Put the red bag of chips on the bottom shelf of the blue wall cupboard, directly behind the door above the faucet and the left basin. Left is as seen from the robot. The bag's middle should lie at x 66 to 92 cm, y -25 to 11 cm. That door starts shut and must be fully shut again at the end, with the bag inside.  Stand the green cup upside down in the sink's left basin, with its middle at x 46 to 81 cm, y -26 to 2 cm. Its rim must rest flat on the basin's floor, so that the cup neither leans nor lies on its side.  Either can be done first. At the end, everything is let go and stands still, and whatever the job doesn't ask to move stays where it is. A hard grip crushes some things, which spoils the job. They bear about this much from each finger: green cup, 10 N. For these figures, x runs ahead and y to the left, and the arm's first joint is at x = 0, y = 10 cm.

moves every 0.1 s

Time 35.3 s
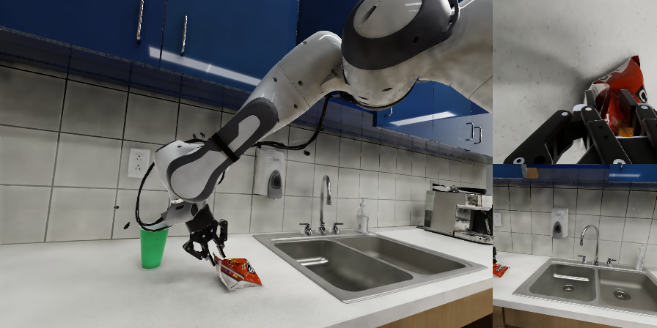C496 R487562399540587529571450550028e554448329

R501500500500500499469
R501500500500500499476
R501500500500500499480
R501500500500500499481
R501500500500500499481
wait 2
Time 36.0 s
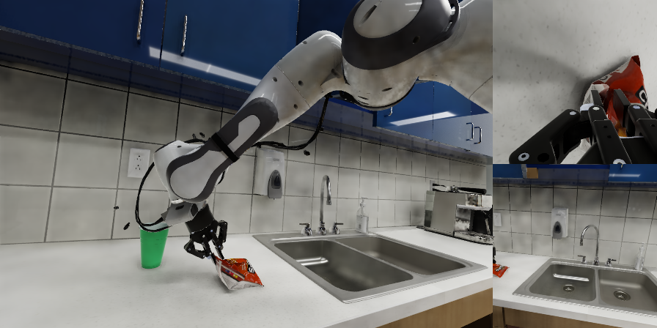C496 R487562399541586529571450550019e553448329

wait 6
R499498501
R499495501
R499492500
R499489500
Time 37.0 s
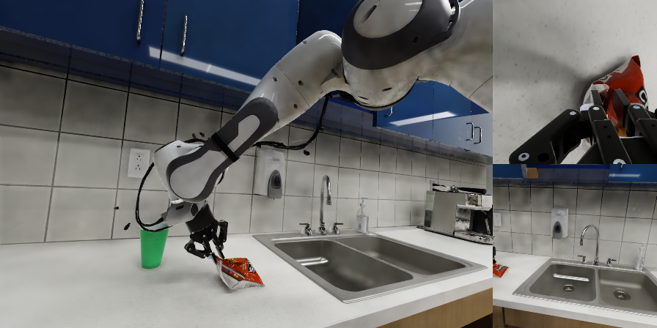C496 R487561399541586529570449550019e553448329

R499489500
R499491500
R499493500
R499495499
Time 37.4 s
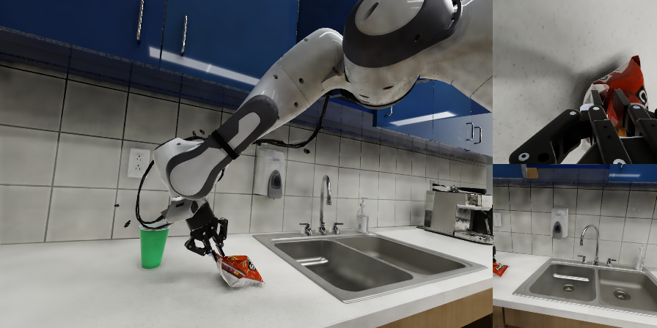C496 R487560399542586530571449549019e554447329

R499496499
R499496499
R499496499
R500497499
R500498499
